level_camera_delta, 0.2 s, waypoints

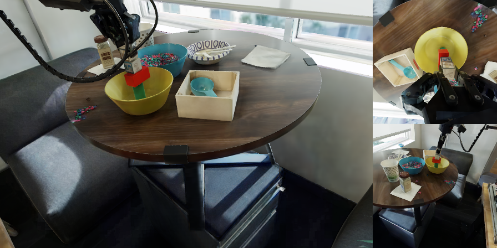R -163 221 591, 11 98 14, -81 0 58, 30. Camera 371, -6 61 79, 99 11 0

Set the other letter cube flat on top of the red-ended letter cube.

R500503500500500500476
